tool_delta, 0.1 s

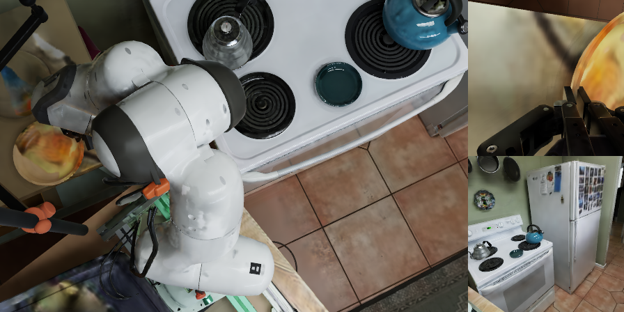R -405 1190 283, -47 85 -26, -74 -53 -41, 9. Camera 1229, 0 98 19, 100 0 0

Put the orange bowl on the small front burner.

R507511453501500500492
